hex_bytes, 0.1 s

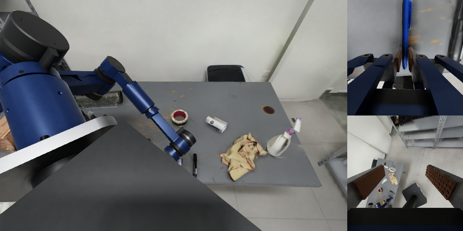R 573 103 -162, 37 81 46, 25 39 -89, 75. L -6 849 312, 2 98 19, 99 0 -12, 12. Base. Head 40 51. Camera 871, -1 78 62, 100 1 0

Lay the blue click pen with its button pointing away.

800800800800800800000800800800800800800982800800800800800
